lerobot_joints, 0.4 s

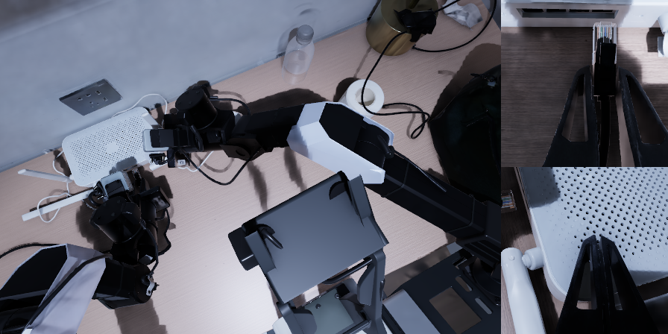R joints 40 147 -125 -12 10 -42, 494 133 48, 45 77 -46, 89 -40 20, 0. L joints -22 117 -36 -72 16 2, 429 196 31, 75 -10 -66, -9 -99 4, 11. Camera 242 25 735, 15 -8 -99, -48 -88 0
{"right_j1.pos": 39.5, "right_j2.pos": 146.5, "right_j3.pos": -125.3, "right_j4.pos": -12.1, "right_j5.pos": 9.6, "right_j6.pos": -41.6, "right_grip.pos": 0, "left_j1.pos": -22.2, "left_j2.pos": 116.5, "left_j3.pos": -36.2, "left_j4.pos": -71.8, "left_j5.pos": 15.5, "left_j6.pos": 1.8, "left_grip.pos": 11}

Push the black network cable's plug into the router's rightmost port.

{"right_j1.pos": 39.4, "right_j2.pos": 147.4, "right_j3.pos": -125.2, "right_j4.pos": -10.9, "right_j5.pos": 9.2, "right_j6.pos": -41.8, "right_grip.pos": 0, "left_j1.pos": -22.0, "left_j2.pos": 116.5, "left_j3.pos": -36.3, "left_j4.pos": -71.4, "left_j5.pos": 15.3, "left_j6.pos": 1.7, "left_grip.pos": 0}
